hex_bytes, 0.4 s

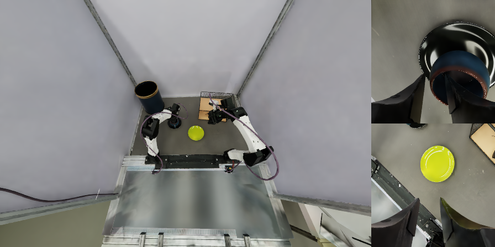R 158 688 406, -59 73 35, 73 31 61, 37. L -186 907 555, -16 89 43, 90 31 -29, 36. Camera 962, -4 87 49, 100 4 0

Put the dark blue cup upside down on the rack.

800800800800800800957800805803800800800959
